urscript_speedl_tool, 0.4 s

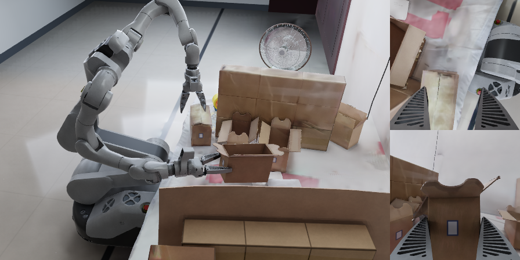R 139 1086 1330, 98 1 21, 21 -9 -97, 116. L -10 1065 1743, 1 99 -12, -99 0 -14, 118. Camera 1286, 0 56 83, 100 0 0

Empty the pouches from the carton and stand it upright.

speedl(in_tool([-0.106, -0.044, -0.049, 0.06, 0.03, 0.18]), a=5) # right
rq_move(91) # right
speedl(in_tool([0.001, -0.001, -0.001, 0.01, 0.00, 0.00]), a=5) # left
rq_move(1) # left
